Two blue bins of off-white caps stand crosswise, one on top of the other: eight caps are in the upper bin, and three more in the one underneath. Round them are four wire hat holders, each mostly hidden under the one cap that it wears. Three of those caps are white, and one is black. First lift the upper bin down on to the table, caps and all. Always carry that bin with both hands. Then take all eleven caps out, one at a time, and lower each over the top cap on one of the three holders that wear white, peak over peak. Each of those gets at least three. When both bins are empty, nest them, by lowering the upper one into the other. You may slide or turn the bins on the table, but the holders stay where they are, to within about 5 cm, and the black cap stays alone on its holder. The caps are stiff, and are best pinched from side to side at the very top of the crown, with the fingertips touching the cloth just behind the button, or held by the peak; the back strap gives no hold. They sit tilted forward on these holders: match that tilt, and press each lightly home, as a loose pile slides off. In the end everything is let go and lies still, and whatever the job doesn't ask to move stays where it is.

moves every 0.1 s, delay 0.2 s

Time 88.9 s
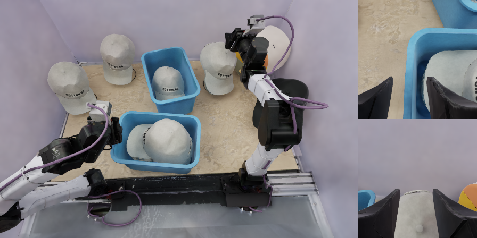C560 R554636434478485596596515524046 L439665339509546588600497491046

R500506501
R500505501
R500503501
hold
hold
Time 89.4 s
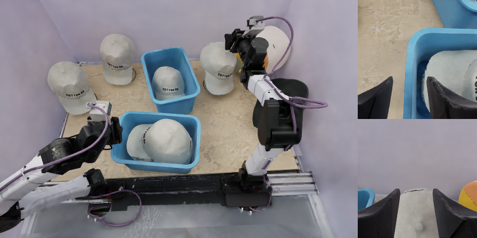C560 R554638434478487597596515524046 L439665339509546588600497491046

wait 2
R495498500498500499500
R490497500496500498500
R475501500492500496500
R464503500489501494500
R466500500491502493500
R468505499490503492500
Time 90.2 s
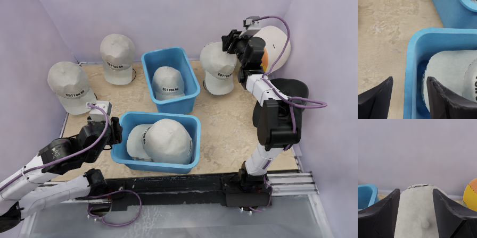C560 R549640434476492597596516525046 L439665339509546588600497491046

R472512500488505491500
R470514501487505490500
R466517501487505490500
R465519500487504490500
R469519499487505490500
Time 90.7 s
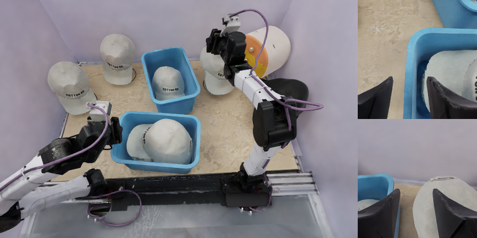C560 R532643433475505597596512525046 L439665339509546588600497491046

R469518499488505491500
R469517499489505491500
R469516499490504492500
R468517498490504492500
R469517498490505493500
